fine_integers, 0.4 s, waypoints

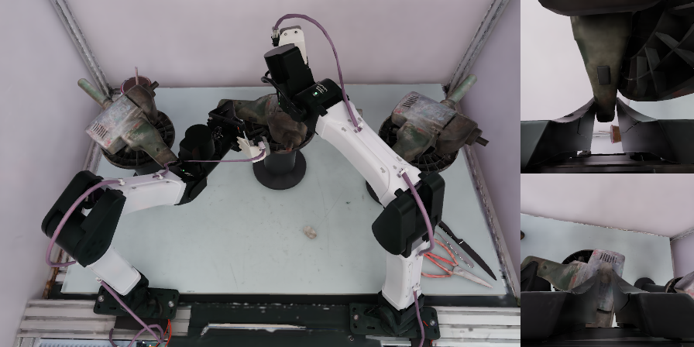R 441 -52 312, 87 4 -49, 13 -98 15, 24. L 431 99 238, 88 -46 -6, -13 -12 -98, 39. Camera -192 -49 967, 52 8 -85, 8 -100 -4
44127,-5230,31204,26370,2907,15554,2417,43100,9868,23806,-11332,15598,-16251,3916

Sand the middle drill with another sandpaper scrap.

41595,-4842,30085,26298,3420,15411,0,43104,9870,23799,-11314,15593,-16247,0
